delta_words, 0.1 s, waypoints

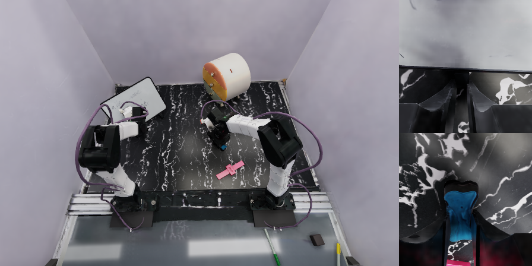R 104 835 417, -16 97 17, 70 0 71, 21. L -345 830 500, -48 72 51, 73 0 68, 13. Camera 851, 0 86 51, 100 0 0

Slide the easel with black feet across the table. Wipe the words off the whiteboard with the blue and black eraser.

R up 20 tipaway 0 close 10 L right 15 near 5 tipnear 1 close 13
